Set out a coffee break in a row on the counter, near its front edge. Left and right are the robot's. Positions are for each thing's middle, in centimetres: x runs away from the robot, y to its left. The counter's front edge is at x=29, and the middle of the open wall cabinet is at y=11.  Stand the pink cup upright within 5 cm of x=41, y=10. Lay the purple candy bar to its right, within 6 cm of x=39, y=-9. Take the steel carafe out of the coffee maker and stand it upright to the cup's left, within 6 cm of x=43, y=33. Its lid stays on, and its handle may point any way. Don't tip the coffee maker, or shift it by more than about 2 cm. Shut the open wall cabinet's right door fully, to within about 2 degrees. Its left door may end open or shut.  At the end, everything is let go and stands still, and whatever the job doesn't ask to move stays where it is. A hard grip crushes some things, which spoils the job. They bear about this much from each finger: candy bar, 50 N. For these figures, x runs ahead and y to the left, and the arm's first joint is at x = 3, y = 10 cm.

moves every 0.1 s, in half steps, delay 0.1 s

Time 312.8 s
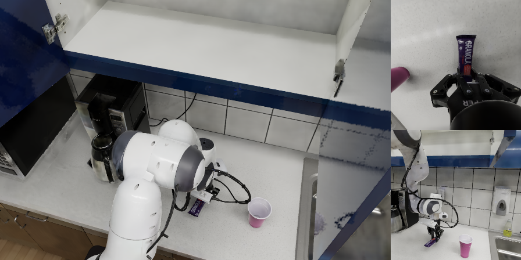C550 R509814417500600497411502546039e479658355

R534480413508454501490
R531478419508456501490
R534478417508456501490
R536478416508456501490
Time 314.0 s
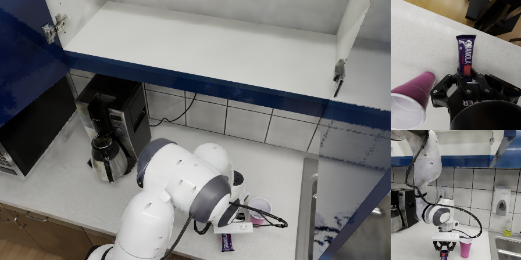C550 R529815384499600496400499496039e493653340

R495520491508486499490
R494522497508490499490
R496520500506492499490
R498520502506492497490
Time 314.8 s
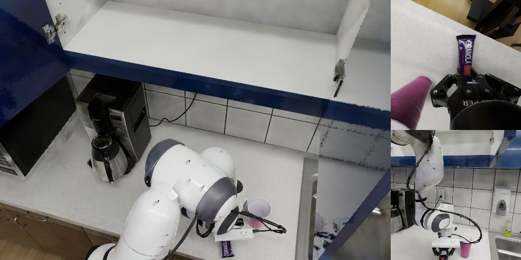C550 R528820381498600497400498491039e497656342

R507504505506494497490
R506504505506494497490
R506504503506494497490
R506504503506494497490
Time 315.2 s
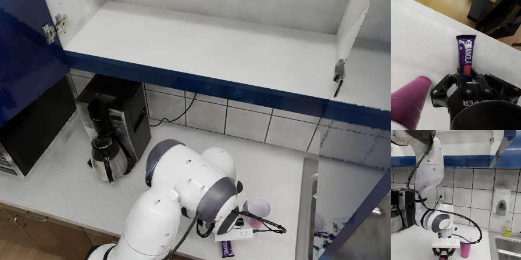C550 R528821382498600497400498491039e497657342

R504504500504494496490
hold
R496502496
R494502495
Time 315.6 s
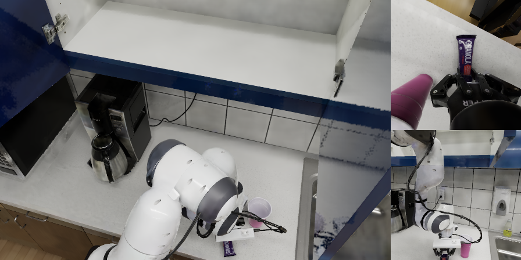C550 R529821383500600500401500489039e497657342

R494502495
R494502495
R494502495
R494500495500500500538
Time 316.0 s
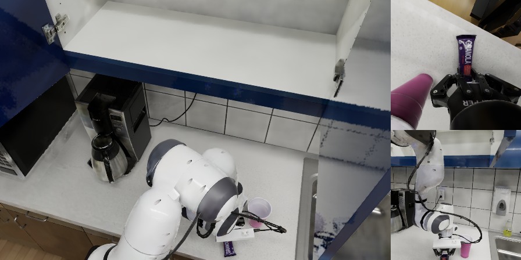C550 R529821383500600500401500488039e497657342

R494498495500500500538
R497458492500498502538
R501416492500496502530
R510376485498490502520
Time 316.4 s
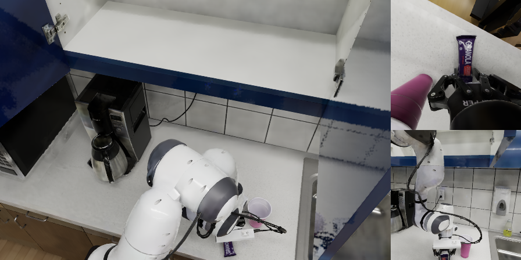C550 R530821383500600500401500487061e497656341

R515342476498482504510
R518328468495478506500
R516328462495476506500
R518344468495474506500
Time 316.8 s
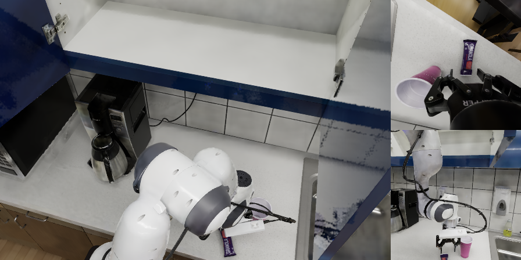C550 R535804382499600500402499478076e491648331

R517362478495472507500
R525390497495468507500
R534410516495466509500
R548436540495464511500
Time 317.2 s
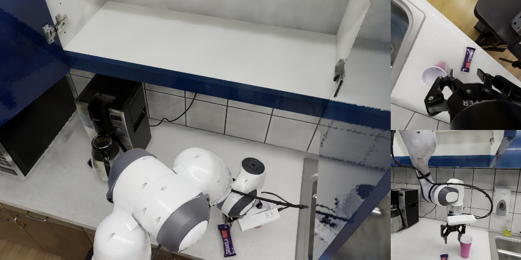C550 R541787379498600497407498464076e482641322

R558458555495464511500
R545474549497472512500
R548494556495472511500
R554506559495472511500
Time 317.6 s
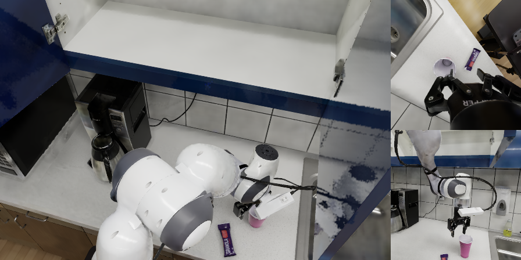C550 R549781385497600496415495448076e484642323

R557508563495470511500
R562512570495470511500
R560512569493470509500
R555510565493472509500
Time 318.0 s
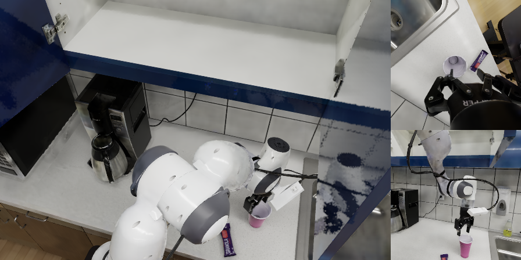C550 R558783392494600494423492436076e493648329

R545508560495476507500
R533502548495482507500
R522502539495486507500
R513502530495490506500
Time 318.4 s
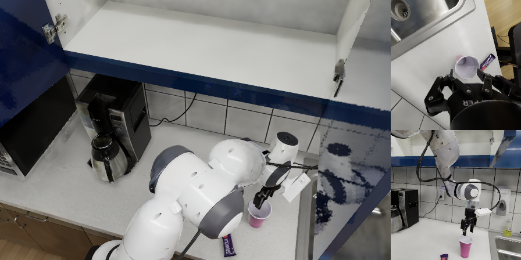C550 R565786398493599492431490429076e500654333

R507502527495492506500
R503502523496494504500
R502500520496494504500
R500498520498494504500
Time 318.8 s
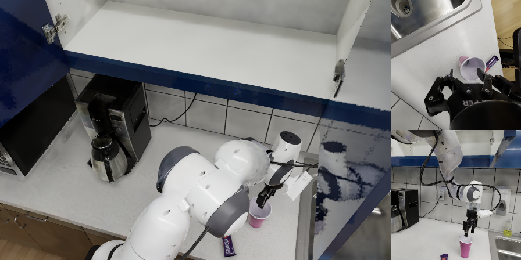C550 R568790401493599491434488426076e503658336

R500496518498494504500
R500494518498496504500
R498490516
R496486514
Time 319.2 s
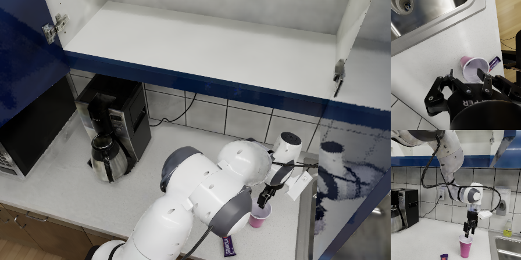C550 R569792402492599491436488424076e505660337

R495484511
R493482511
R493482509
R493486507
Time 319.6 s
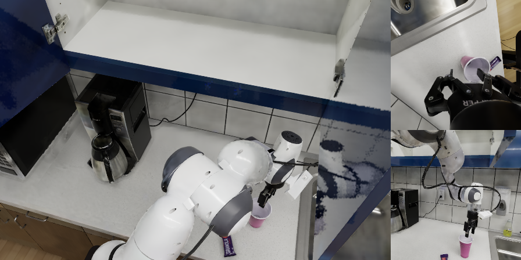C550 R569792403492599490436487424076e505660338

R496492502
R496496498
R498498496
R498500496
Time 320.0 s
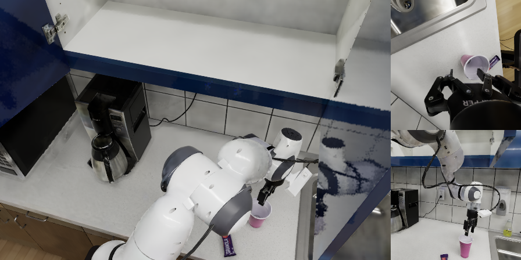C550 R568791404491599489437486424076e505660338

hold
hold
hold
hold
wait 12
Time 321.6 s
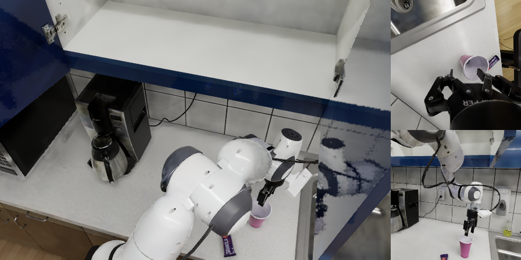C550 R568791404491599489436486424076e505660338

hold
R500522500500500500460
R500542498500500500460
R500562496500500500460
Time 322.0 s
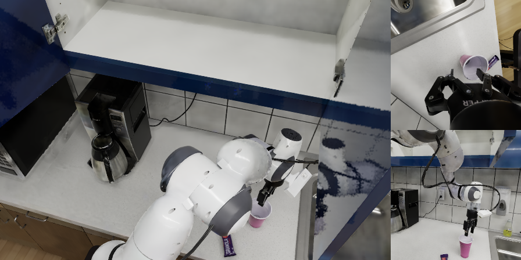C550 R568791403491599489436486424068e505660338

R504574496500500498460
R508564501500500498460
R509546505502500498460
R511528509502500498468
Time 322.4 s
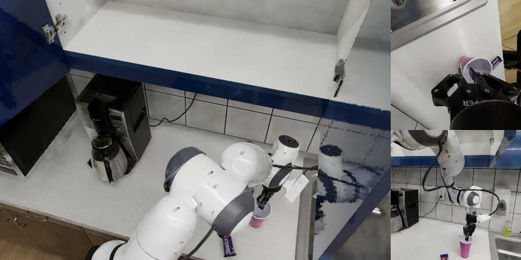C550 R566798401490599488436485424027e507662339

R511516509502498498478
R511512509502498498489
R511512509
R511512509
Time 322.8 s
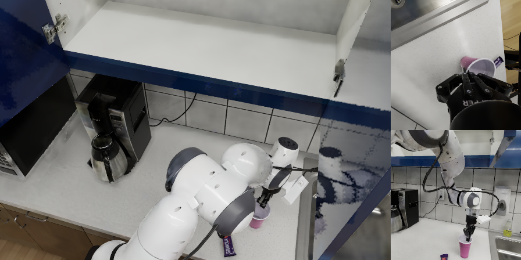C550 R567799401490599489436485424004e507663339

R511512507
R509512507
R507496507
R507480507
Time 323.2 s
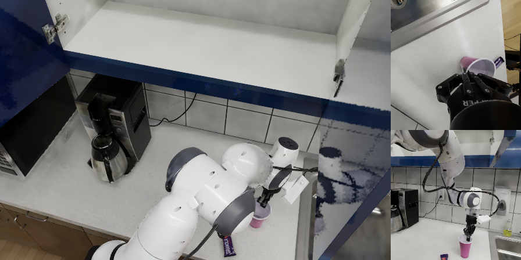C550 R567799402491599489436486424004e507663339

R506464505
R504450504
R500452500
R494460497
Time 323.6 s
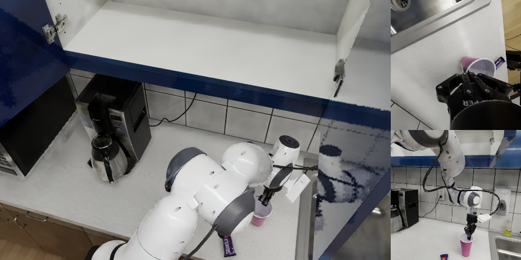C550 R569797403492599490436488424004e507662339

R491470493
R487478492495498506497
R485480490495498506497
R489482495497498506497
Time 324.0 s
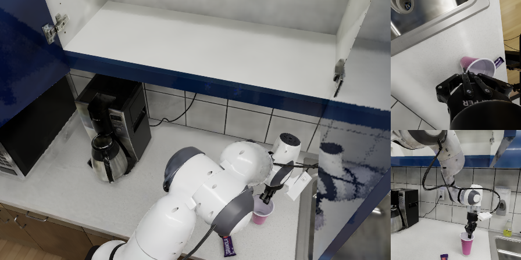C550 R569795403493599490436488424004e506661338

R492484499
R494490501
R496498504
R498502504
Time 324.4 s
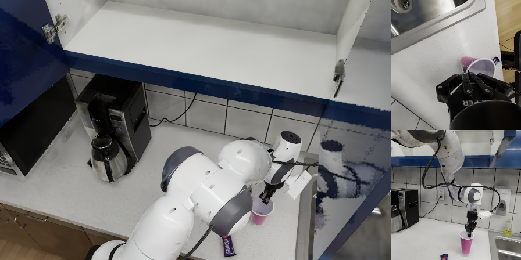C550 R568792402491599489437486424004e505660338

R498504504
R500504502
R500504502
R500504500
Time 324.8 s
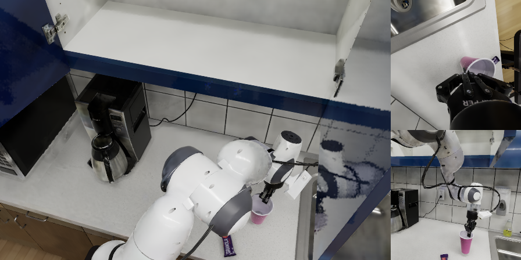C550 R568792402491599489437486424004e505660338

R500504500
R500504500
R500504500
R500504500
R500504500
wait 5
R475486503500496498497
R449472502500492498497
R425458501500488498497
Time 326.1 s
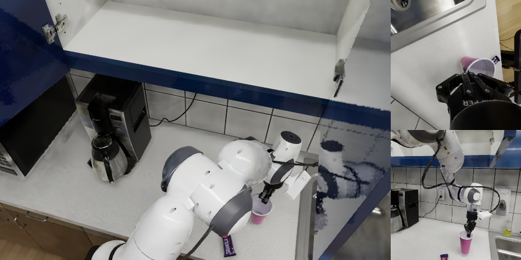C550 R567793403490599489437486424004e505660338

R410446496500484498497
R403438489498484498497
R411442484498486496497
R408452479498486496497
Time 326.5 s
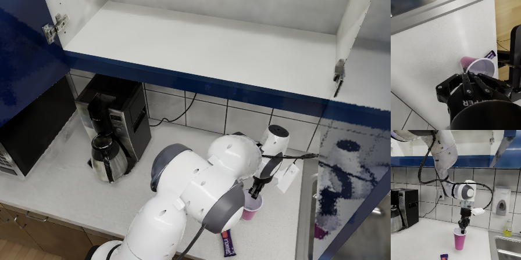C550 R556787405491599489443485419004e499655336

R404460477500484498497
R414470478500486498497
R412478480500486498497
R409484484502484496497
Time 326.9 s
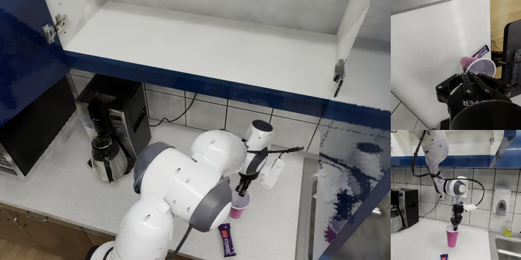C550 R543783405491599487449484415004e492649334

R407490487502484496497
R403496487503484494497
R401500487505484494497
R401504487505484494497
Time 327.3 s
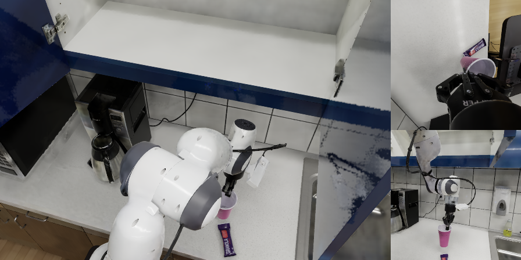C550 R529783405492599486457484411004e486646332

R421502487505488494497
R423504487503488494497
R421508489503488494497
R413512490502488496497
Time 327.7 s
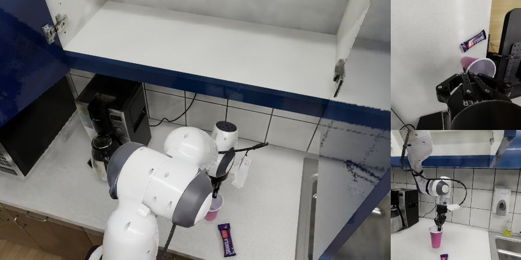C550 R517785404493599485464484408004e481644332

R428508492505490494497
R426510492505492494497
R424510491505492494497
R416512492503490494497
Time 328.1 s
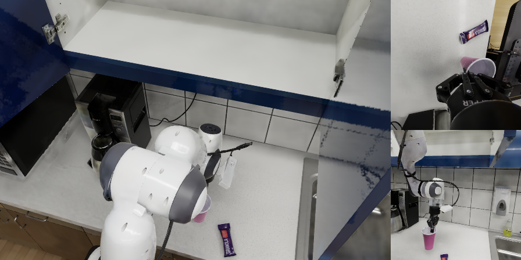C550 R505788404493599485472484405004e478643332

R434508492503494494497
R442510493503496492497
R452514495505496493497
R459516493505496493497
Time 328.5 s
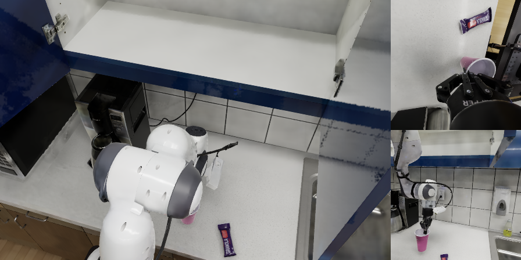C550 R494791404494599485478484404004e476643333

R462516494503496492497
R476512495503498492497
R488516497503500492497
R496520500503502494497
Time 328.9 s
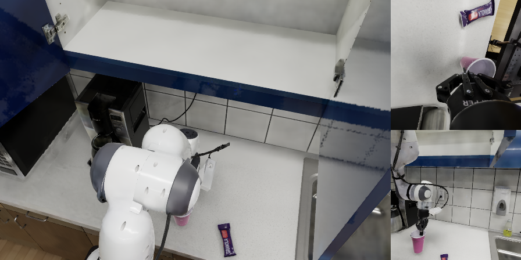C550 R488793404495599485481484403004e475643334

R500524498503502494497
R500526500503502494497
R502526500503504494497
R502524500503504494497
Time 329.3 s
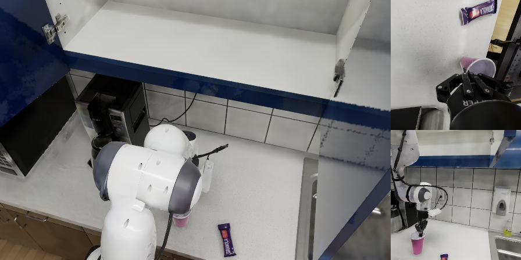C550 R487796403495599485481484403004e476644335

R504522500503504494497
R504516500503502494497
R506510501503502494497
R506506503503502492497
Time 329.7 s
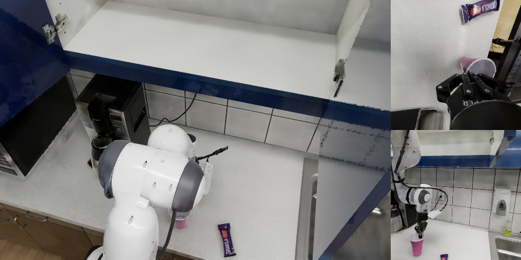C550 R487799403494599485481484403004e477645337

R506504503503502492497
R506502503503502492497
R506502503503504494497
R504502500503502494497
